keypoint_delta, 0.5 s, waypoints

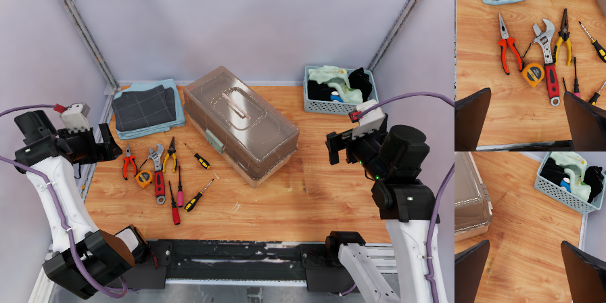R 306 557 369, -15 34 93, 93 -28 25, 87. L -371 628 369, 12 71 69, 98 -18 2, 88. Camera 854, -1 86 50, 100 2 0

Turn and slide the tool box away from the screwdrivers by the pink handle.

R413479555487493486446490503 L493479495510504486511509492
